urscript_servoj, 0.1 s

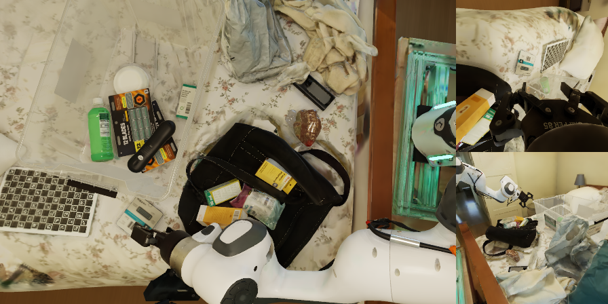R joints 65 63 -46 -81 13 157 136, 756 378 197, 65 -16 -74, 74 -8 67, 87. Camera 582 269 1038, 2 -13 -99, -99 -16 0
servoj([1.1397, 1.1075, -0.8026, -1.4100, 0.2182, 2.7331, 2.3746])
rq_move(2)

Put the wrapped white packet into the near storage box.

servoj([1.0931, 0.6984, -0.5932, -1.8489, 0.1854, 2.8203, 1.8520])
rq_move(1)
